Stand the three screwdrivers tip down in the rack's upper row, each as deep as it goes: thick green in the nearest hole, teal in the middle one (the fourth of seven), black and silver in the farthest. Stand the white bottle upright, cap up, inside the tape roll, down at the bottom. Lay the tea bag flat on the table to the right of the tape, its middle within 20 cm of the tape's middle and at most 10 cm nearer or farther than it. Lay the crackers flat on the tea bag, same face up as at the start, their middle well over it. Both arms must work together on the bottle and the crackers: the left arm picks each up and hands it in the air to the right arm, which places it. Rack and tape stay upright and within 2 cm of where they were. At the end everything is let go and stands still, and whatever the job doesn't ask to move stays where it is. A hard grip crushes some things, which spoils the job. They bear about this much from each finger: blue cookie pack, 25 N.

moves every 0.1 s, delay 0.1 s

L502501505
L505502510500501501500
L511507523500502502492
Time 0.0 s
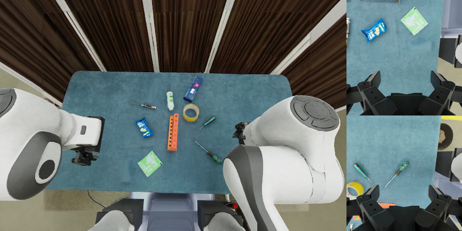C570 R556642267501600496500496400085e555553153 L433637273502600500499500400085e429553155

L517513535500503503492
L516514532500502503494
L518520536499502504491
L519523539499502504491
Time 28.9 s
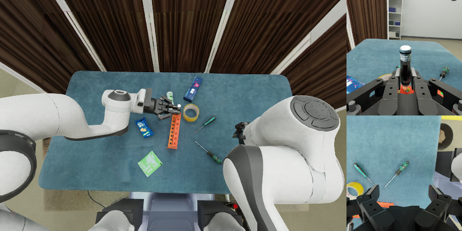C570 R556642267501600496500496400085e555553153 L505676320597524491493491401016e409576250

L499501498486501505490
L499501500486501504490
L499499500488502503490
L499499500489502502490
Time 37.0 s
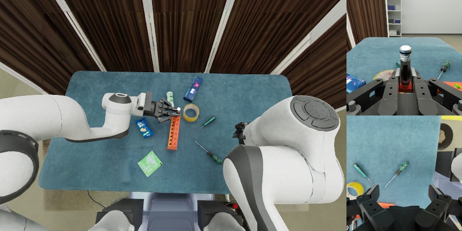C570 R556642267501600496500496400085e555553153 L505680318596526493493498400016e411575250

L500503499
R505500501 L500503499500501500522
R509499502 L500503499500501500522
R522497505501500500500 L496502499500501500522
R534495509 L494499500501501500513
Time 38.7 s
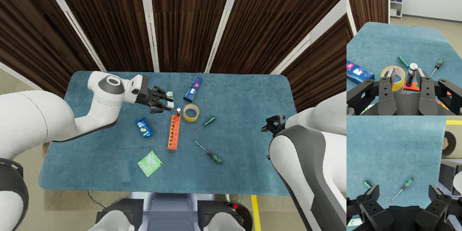C570 R580638272499600498498498400085e555551158 L498663323587549490496486401038e420561237

R507498507 L536483484490493530500
R506499506 L537497487491492529505
R504500504 L539505491492491528505
R502500502 L538513496493490527500
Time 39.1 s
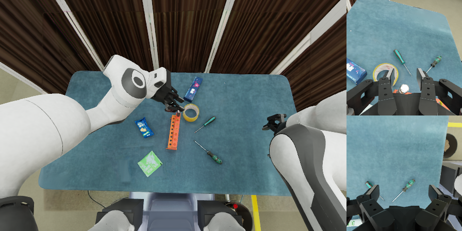C570 R581638273500600500499500400085e555550158 L511660319570571487505477403041e431556231

L537517499493490526500
L525513502495492518500
L525516505496491517500
L524520506496490519500
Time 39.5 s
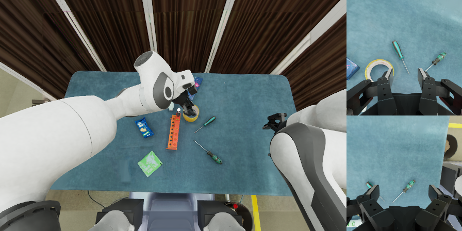C570 R582638274500600499500499400085e556550159 L522665316551585486516475405043e438558233

L518514507497491515500
L525515506497491516500
L528518506497490518500
L521511506498491515500
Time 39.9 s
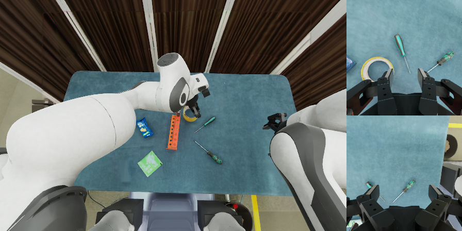C570 R582638274500600500500500400085e556550159 L528673316536592486526475407043e444562238

L524514503497491517500
L524517503497490519500
L517510504498491516500
L522513505498491517500
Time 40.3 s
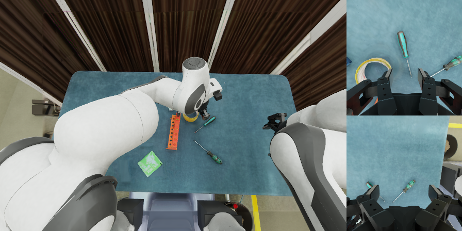C570 R582638274500600500500500400085e556550159 L535681316521597486536479409043e453569243

L523516505498490519500
L517509507499491516500
L520510507500491516500
L518509507500490516500
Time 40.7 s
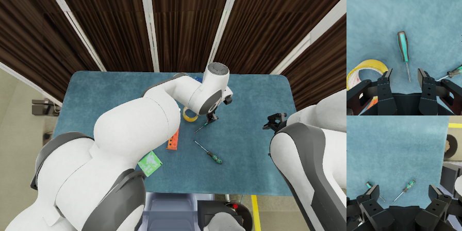C570 R582638274500600500500500400085e556550159 L541689315505599485543484411043e463577246

L516508508500490516500
L513501508501492511500
L512500509501492509500
L509497509501492509500
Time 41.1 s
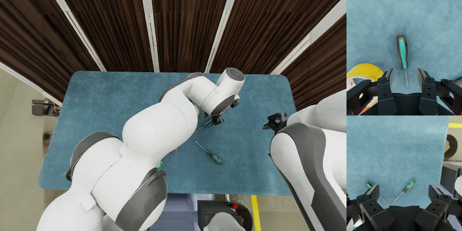C570 R582638274500600500500500400085e556550159 L546696314492598485549490413043e471586248

L507495509501493509500
L507493508502493508500
L508493507502494507500
L506490507502494505500
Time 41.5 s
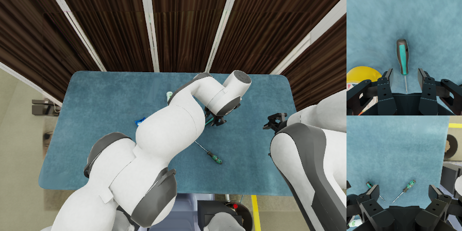C570 R582638274500600500500500400085e556550159 L548700314485598484552494415043e476592248

L506490507502494505500
L505490507502494505500
L504489506502494505500
L503487506502494504500
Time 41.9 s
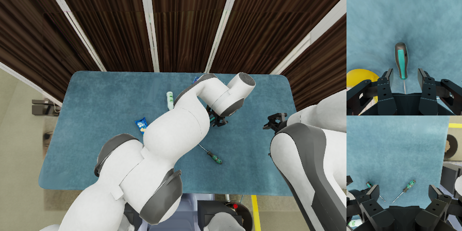C570 R582638274500600500500500400085e556550159 L549702314481597485553497415043e479597248

L502485506501495503500
L501483507501495502500
L500482507502495501500
L500481507502495501500
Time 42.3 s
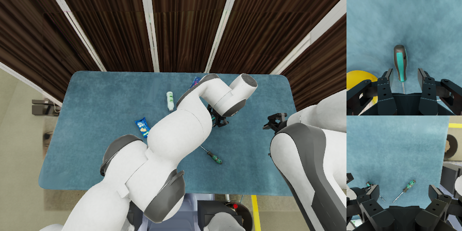C570 R582638274500600500500500400085e556550159 L550703314479596484554498416043e481600248

L500483505501496501500
L499487502
L499493499
L499498498
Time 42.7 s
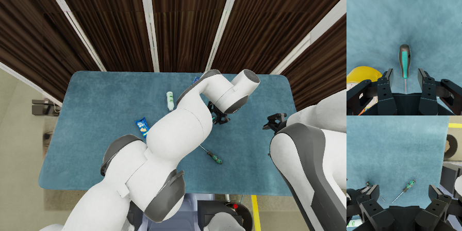C570 R582638274500600500500500400085e556550159 L550699317478596485557500418043e481600248

L499500497
L499500497
L499500497
L499500497
L499500498
L498500498
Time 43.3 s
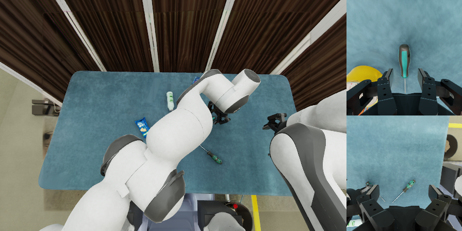C570 R582638274500600500500500400085e556550159 L551699316478596485558500418043e481600248

L498500498
L498500499
hold
hold
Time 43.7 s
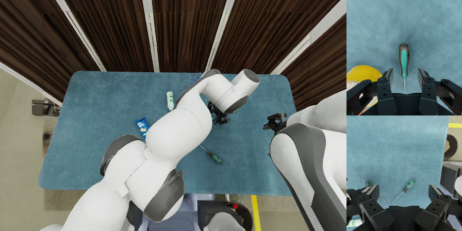C570 R582638274500600500500500400085e556550159 L550699316478596484558500418043e480599249

hold
hold
hold
hold
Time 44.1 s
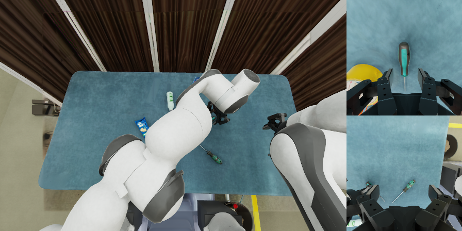C570 R582638274500600500500500400085e556550159 L550699316478596484558500418043e480599248

hold
L500503500
L498505500
L495511498501499499500
L493516498
L494513498
L495513498501498499500
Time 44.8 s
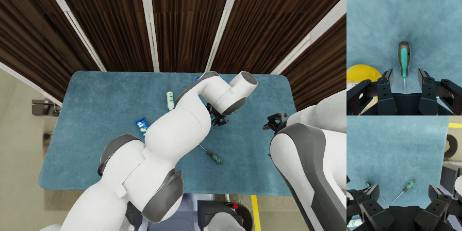C570 R582638274500600500500500400085e556550159 L548702315478596484558500418043e480598249

L496512499
L497512499
L498511499
L498510500
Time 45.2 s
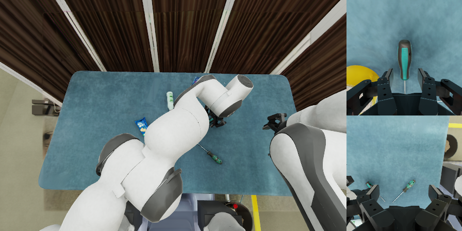C570 R582638274500600500500500400085e556550159 L547706314478596484559499419043e479598249

L499509501
L499509502
L499507503
L499507503
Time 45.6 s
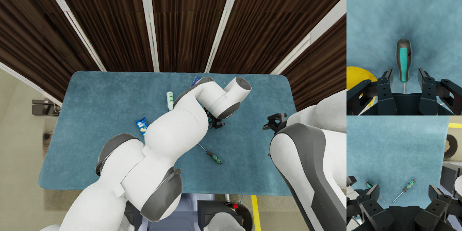C570 R582638274500600500500500400085e556550159 L546708313479596483559499419043e479598249

L500506504
L500505504
L501504504
L501503504
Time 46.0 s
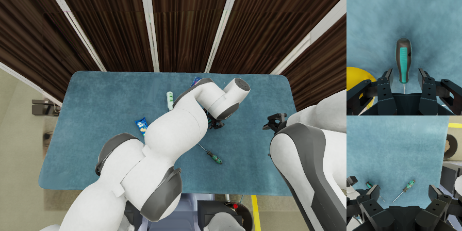C570 R582638274500600500500500400085e556550159 L546709312479596483559499419043e479598249

L501503505
L501502505
L500502504
L500502503501500500460
L500502502500500500460
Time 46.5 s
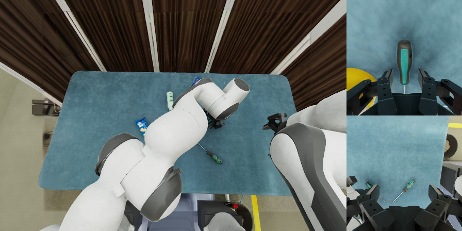C570 R582638274500600500500500400085e556550159 L546709313479597484559499419041e479598249

L500502501500500501460
L501501501500500500470
L501501500500500500479
L501501500500500500482
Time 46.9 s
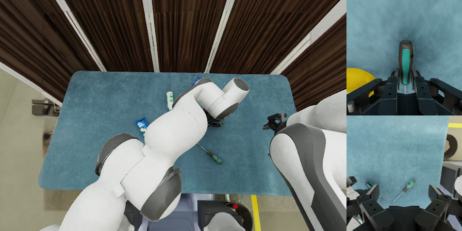C570 R582638274500600500500500400085e556550159 L546709314479597484559500419018e479598249

L501501500500500500482
L501501500500500500482
L501501500
L501501500
L501501500
L501501500
L501501500
L501501500
L501501500
hold
L501501500
L501501500
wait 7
L501498500
L501495500
L501485500
L501476500
L500464500500502496490
L497454499499504492490
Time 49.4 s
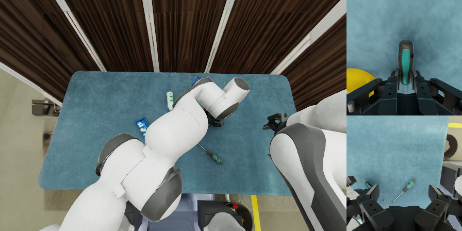C570 R582638274500600500500500400085e556550159 L547708314480597485560499420018e478597249

L492446497499507486490
L487443494498510481490
L480444489498512478490
L475446484499513477490
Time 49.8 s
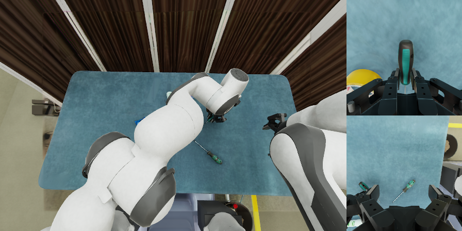C570 R582638274500600500500500400085e556550159 L549697317494599485555491417018e473590248

L472449480500513476490
L470451476502514476490
L468454474503514477490
L467455473504514477490
